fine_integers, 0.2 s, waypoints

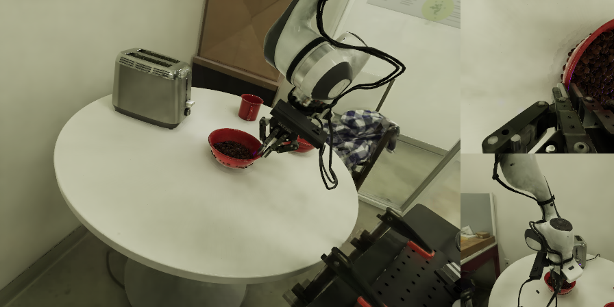R 526 -77 69, 26 17 -95, 81 51 31, 7. Camera 170 419 433, 58 -60 -55, -59 -78 23
52567,-7711,6928,14340,26017,4195,707

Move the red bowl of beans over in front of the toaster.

53677,-8177,6153,14396,25882,4178,16
